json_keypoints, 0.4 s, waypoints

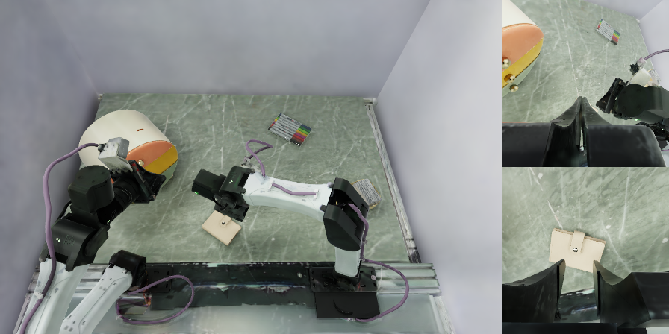R 182 30 100, 40 -5 -92, -39 -91 -12, 36. L 192 205 287, 86 -39 -34, -20 -86 47, 0. Camera -180 10 948, 52 -4 -85, -1 -100 4
{"right": {"points": [133.9, 36.0, 210.3, 192.6, 55.6, 103.8, 170.9, 4.4, 97.1]}, "left": {"points": [88.7, 250.9, 327.4, 189.8, 196.1, 291.9, 193.9, 213.3, 282.5]}}

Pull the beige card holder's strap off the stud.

{"right": {"points": [154.8, 69.3, 168.1, 187.1, 79.2, 49.6, 154.8, 32.7, 50.4]}, "left": {"points": [88.7, 250.9, 327.5, 189.8, 196.1, 292.0, 193.9, 213.3, 282.6]}}
